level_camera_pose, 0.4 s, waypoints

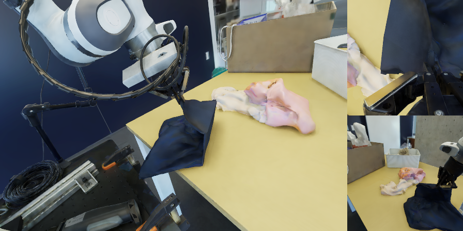R -27 214 467, 29 94 17, -96 28 8, 8. Camera 374, -11 49 86, 98 22 0
R493553367529594517404528508008

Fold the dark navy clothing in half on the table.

R484557373535592515406535504000
